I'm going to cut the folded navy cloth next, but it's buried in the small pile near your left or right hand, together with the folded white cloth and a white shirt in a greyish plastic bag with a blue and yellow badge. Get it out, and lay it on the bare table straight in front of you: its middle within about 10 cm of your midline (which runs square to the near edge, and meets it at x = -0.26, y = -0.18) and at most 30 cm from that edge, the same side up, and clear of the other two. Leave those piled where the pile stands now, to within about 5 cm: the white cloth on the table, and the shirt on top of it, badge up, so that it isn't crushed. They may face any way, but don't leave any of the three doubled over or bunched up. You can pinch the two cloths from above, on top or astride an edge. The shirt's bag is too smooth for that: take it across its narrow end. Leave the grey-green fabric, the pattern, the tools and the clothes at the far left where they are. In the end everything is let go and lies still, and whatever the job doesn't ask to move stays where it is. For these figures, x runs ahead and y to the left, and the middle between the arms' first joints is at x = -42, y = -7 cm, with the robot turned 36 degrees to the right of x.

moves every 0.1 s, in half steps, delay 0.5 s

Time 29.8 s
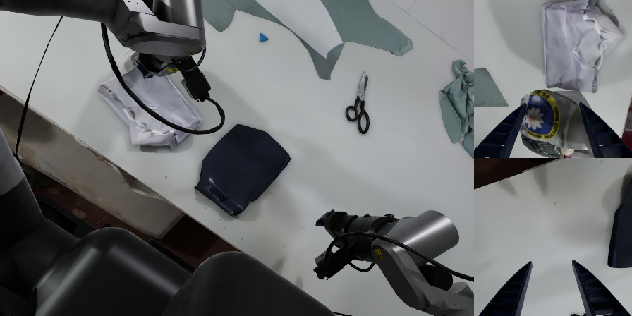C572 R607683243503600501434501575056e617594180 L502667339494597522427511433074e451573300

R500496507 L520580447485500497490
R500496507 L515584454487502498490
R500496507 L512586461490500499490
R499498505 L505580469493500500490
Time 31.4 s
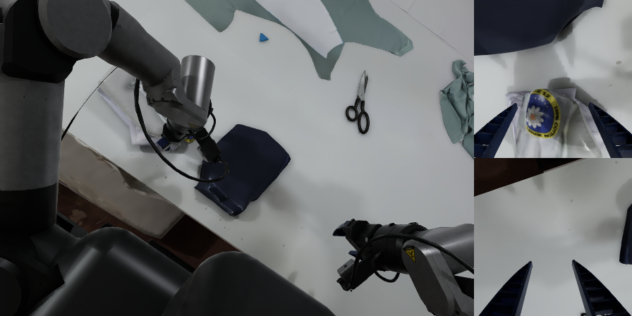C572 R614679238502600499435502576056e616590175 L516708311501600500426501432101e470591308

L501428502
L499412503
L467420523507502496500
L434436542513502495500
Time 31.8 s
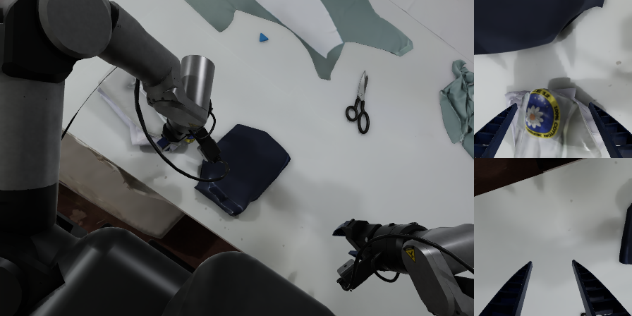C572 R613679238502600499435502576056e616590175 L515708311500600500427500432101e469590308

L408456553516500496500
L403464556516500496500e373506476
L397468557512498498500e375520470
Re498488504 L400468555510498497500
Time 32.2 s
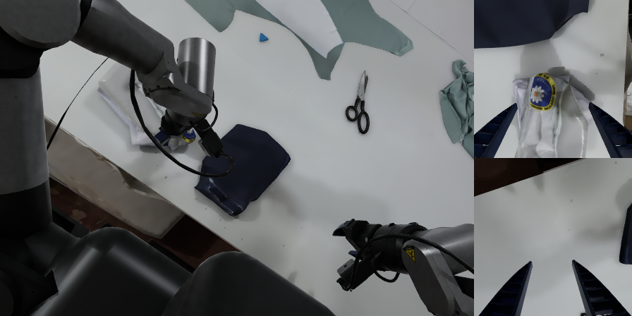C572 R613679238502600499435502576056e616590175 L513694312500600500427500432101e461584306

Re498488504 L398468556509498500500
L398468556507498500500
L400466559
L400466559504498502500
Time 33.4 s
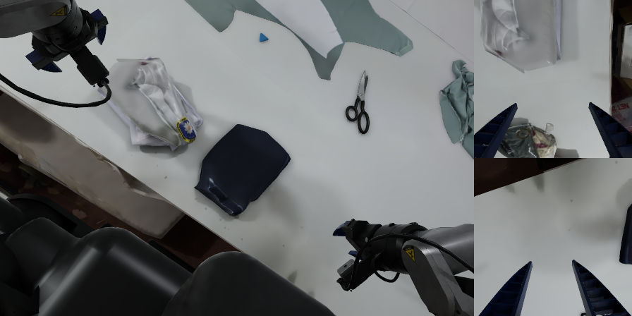C572 R614679238502600499435502576056e615589175 L454673345500599517426511433101e409593287

hold
hold
hold
hold
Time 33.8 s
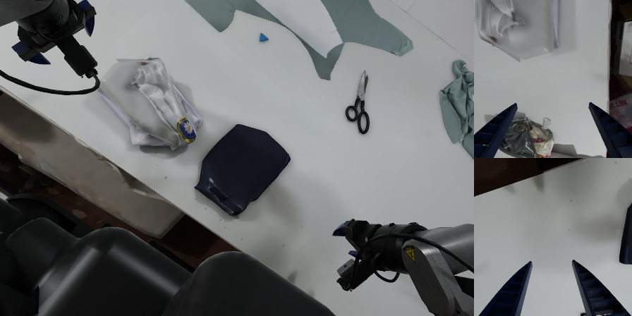C572 R613679238502600499435502576056e615589175 L450671347499598517427511433101e408594286

hold
hold
hold
hold
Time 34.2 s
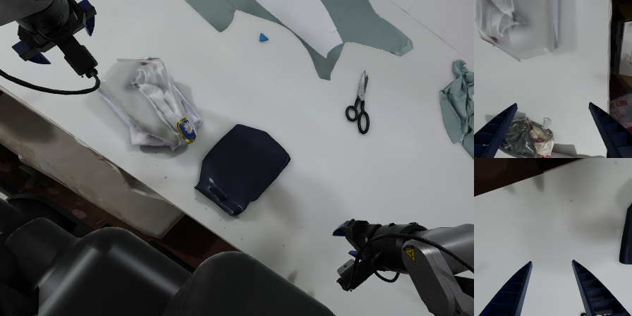C572 R613679238502600499435502576056e615589175 L450671347499598517427511433101e408594286

hold
hold
hold
hold
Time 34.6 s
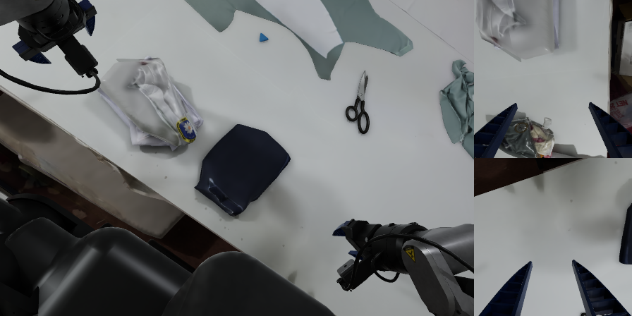C572 R613679238502600499435502576056e615589175 L450671348499598518427512433101e408594286

done
